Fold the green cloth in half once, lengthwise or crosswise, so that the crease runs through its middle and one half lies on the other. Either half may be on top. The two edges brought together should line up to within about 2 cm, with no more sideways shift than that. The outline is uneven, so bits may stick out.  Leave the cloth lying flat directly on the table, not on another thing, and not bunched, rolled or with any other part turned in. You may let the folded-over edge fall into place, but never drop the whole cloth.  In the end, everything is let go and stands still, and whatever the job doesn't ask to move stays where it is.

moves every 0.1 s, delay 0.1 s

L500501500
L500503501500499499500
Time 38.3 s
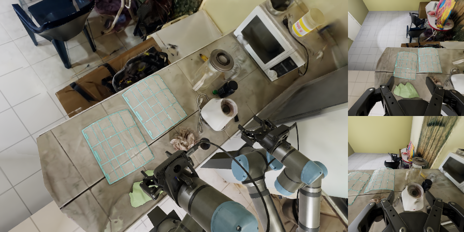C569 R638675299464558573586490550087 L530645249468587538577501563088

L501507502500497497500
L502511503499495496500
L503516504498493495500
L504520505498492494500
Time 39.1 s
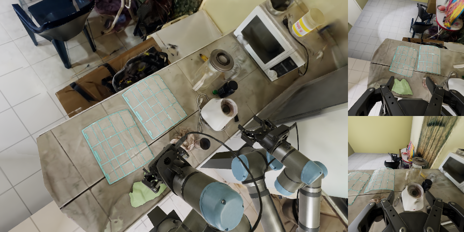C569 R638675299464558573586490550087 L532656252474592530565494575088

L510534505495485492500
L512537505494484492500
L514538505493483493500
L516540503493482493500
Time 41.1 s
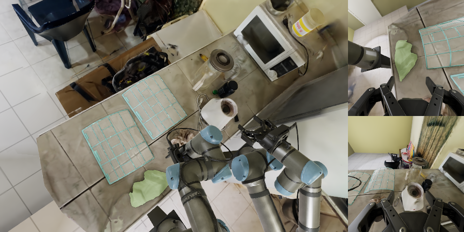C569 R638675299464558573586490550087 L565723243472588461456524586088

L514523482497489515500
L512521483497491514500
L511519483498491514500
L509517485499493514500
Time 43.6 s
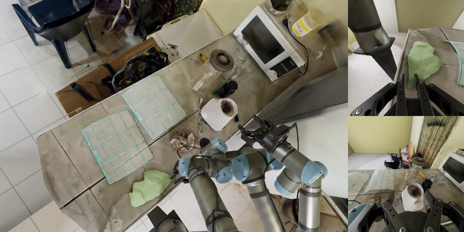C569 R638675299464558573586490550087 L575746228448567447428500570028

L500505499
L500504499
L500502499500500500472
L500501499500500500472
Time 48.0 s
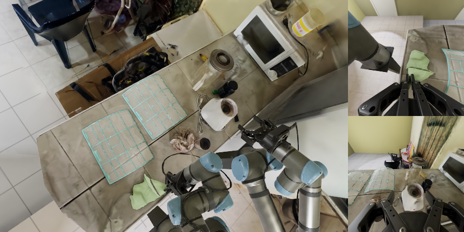C569 R638675299464558573586490550087 L560723217468586460429507570009

L490498495506500490492
L488498493508500487492
L488499493508500487492
L488499493509500486492
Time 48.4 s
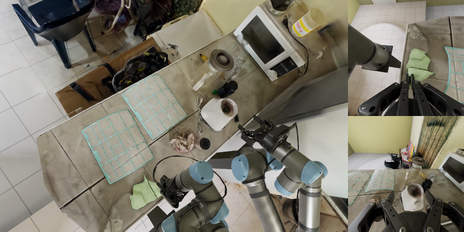C569 R638675299464558573586490550087 L556722215480592468430510571009

L489500493508500488492
L490501493508500488492
L490502493508500487492
L490501494508499488492
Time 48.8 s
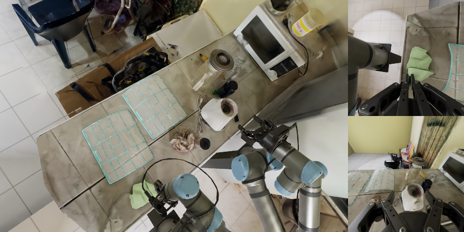C569 R638675299464558573586490550087 L553722213492597476432512572009

L490502494508500487492
L490503494509500487492
L491503494508500488492
L491504495508500488492
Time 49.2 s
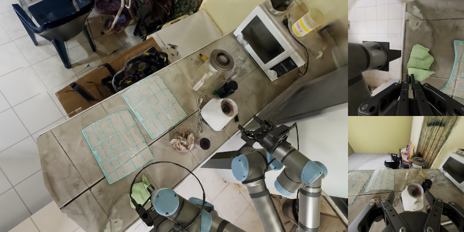C569 R638675299464558573586490550087 L549723210511599489434516574009

L490504494508500486492
L490504495507500488492
L491503495508500488492
L491505495509500487492
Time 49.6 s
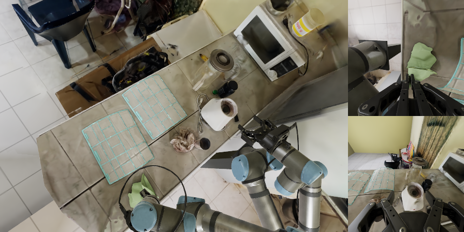C569 R638675299464558573586490550087 L546725208526597498437518575009

L491504495508500488492
L491504496508500488492
L490505495508500487492
L490505495508499488492
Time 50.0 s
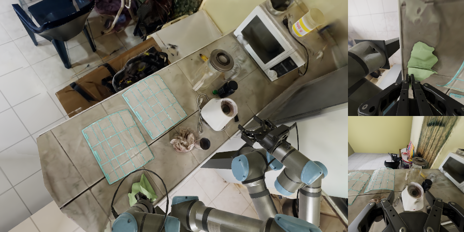C569 R638675299464558573586490550087 L544726206538592506440519577009

L491506496508500488492
L491506496509500487492
L492505496507500488492
L492506496507500488492
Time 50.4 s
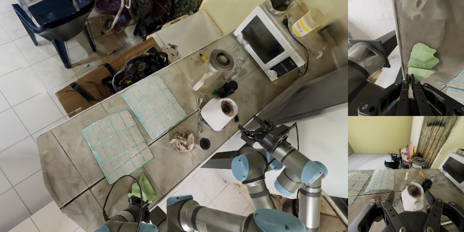C569 R638675299464558573586490550087 L540729204553583516443521580009

L492507496508500487492
L492506496508500488492
L493506496508499489492
L492508496509500487492
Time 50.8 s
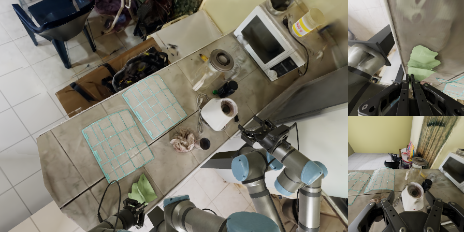C569 R638675299464558573586490550087 L538731203566571525446521582009

L493507497508500488492
L493507497508500488492
L493508497509499487492
L493508497507499488492
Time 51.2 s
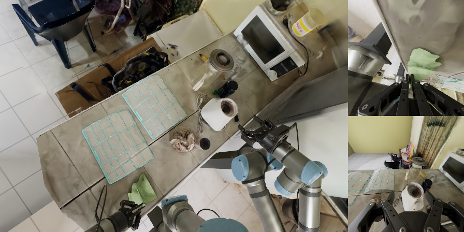C569 R638675299464558573586490550087 L536734201575558531449520584009

L495506498506500491492
L496505498505500492492
L497505498504500494531
L498502499501500497531
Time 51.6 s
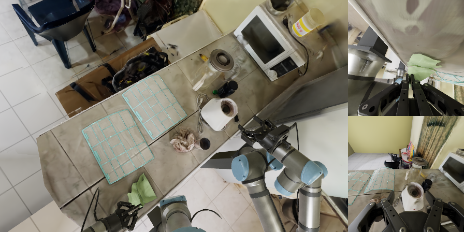C569 R638675299464558573586490550087 L534736200581546536452519585009

L499500500500500500531
L500500500500500500519
L499500500500500500505
hold
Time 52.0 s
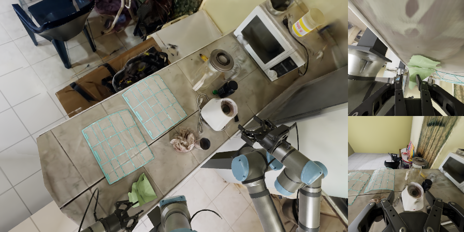C569 R638675299464558573586490550087 L534736200582543536452520585040

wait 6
L496498497500500501500
L491496494499500502500
L487494492499500503500
L486494491498500503500
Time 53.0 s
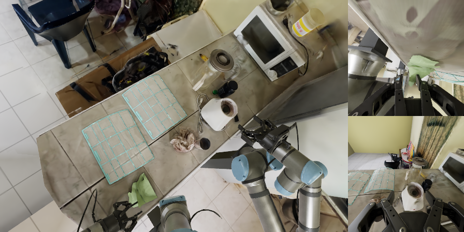C569 R638675299464558573586490550087 L532736199582545536452520585040

L489495493498500503500
L489493493498500503530
L490491493497500504530
L488490492497500505529
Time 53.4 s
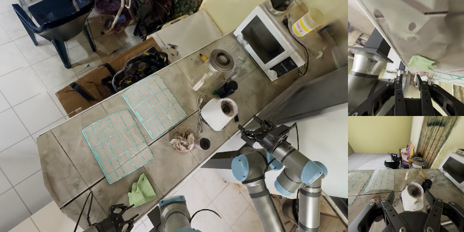C569 R638675299464558573586490550087 L528733196580548535451520585048

L489490492497500505516
L491493494498500504500
L493491494497500505518
L493489495496500506517
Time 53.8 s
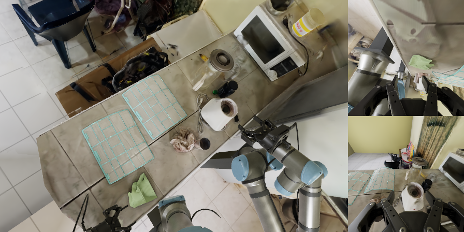C569 R638675299464558573586490550087 L524730194578554533450520584071

L491486494496500507517
L491487494496500506500
L494490495497500505500
L495489496496500505500
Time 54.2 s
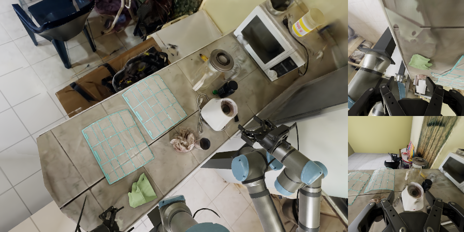C569 R638675299464558573586490550087 L522726192573561530449520583088

L496487497496500506500
L494484496495500507500
L495485496496500507500
L495486497496500506500
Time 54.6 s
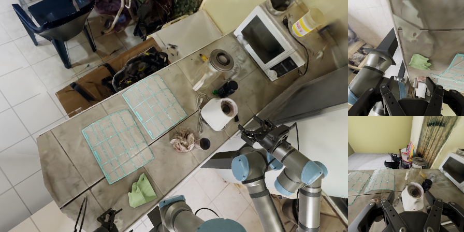C569 R638675299464558573586490550087 L520721191568568527447521582088

L497491498498500504500
L498496499
hold
hold
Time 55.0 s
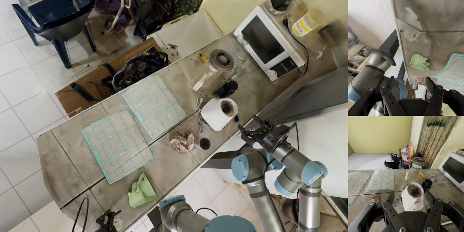C569 R638675299464558573586490550087 L519718190566571525446521582088

hold
hold
hold
hold
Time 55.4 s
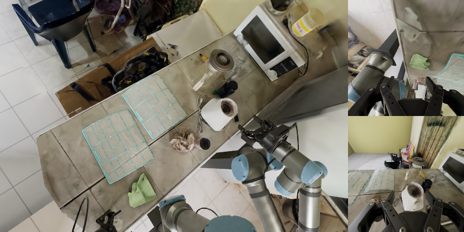C569 R638675299464558573586490550087 L519718190565571525446521582088

hold
hold
hold
hold
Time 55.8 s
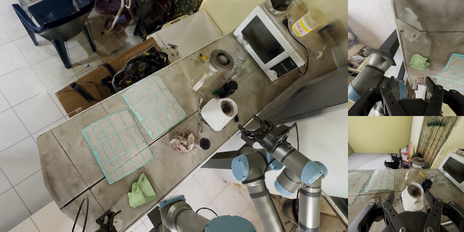C569 R638675299464558573586490550087 L519718190565571525446521582088

hold
hold
hold
hold
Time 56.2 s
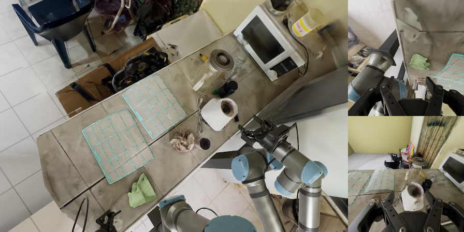C569 R638675299464558573586490550087 L519718190565571525446521582088

done
